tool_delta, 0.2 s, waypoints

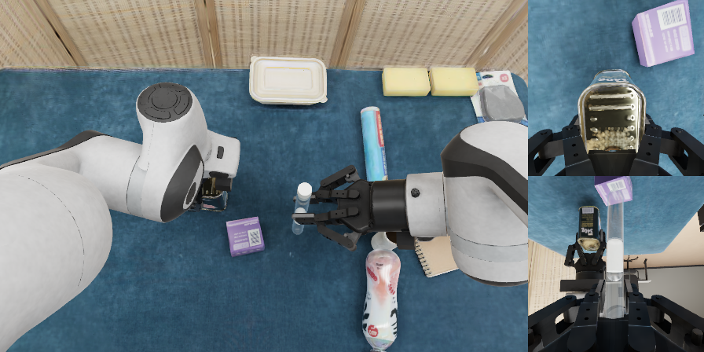R 74 606 179, -90 43 9, -11 -3 -99, 21. L -121 765 267, 0 100 -1, -9 -1 -100, 52. Camera 862, 1 93 36, 100 -1 0

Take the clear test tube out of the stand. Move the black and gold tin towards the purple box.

R501497502505499499479 L505496528502499489460
